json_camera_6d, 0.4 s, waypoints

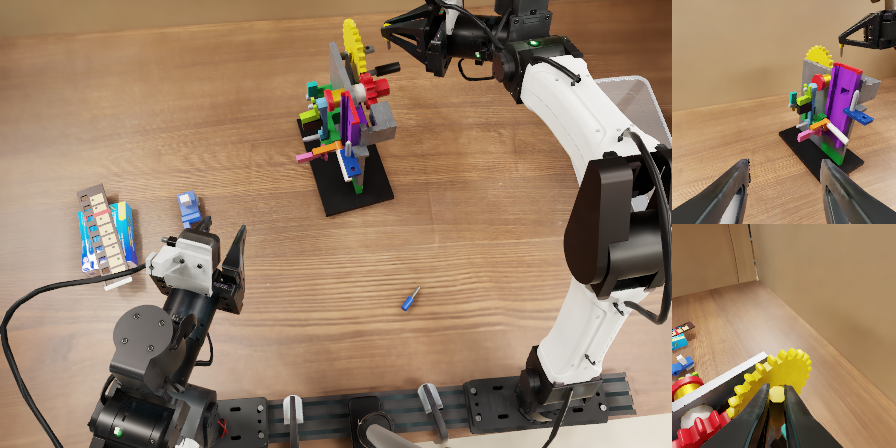R 79 -276 786, -89 -23 38, 38 -84 39, 10. L -141 9 691, 26 -84 48, 97 24 -11, 44. Camera 891, -1 -37 -93
{"right": {"position": [0.079, -0.276, 0.786], "rotation": [-0.228, -0.496, -0.838, 0.384, -0.837, 0.391], "gripper": 0.010}, "left": {"position": [-0.141, 0.009, 0.691], "rotation": [0.027, -0.491, -0.871, 0.965, 0.239, -0.105], "gripper": 0.044}}

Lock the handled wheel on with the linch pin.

{"right": {"position": [0.061, -0.286, 0.785], "rotation": [-0.134, -0.421, -0.897, 0.285, -0.883, 0.372], "gripper": 0.000}, "left": {"position": [-0.141, 0.009, 0.691], "rotation": [0.028, -0.491, -0.871, 0.966, 0.237, -0.102], "gripper": 0.044}}
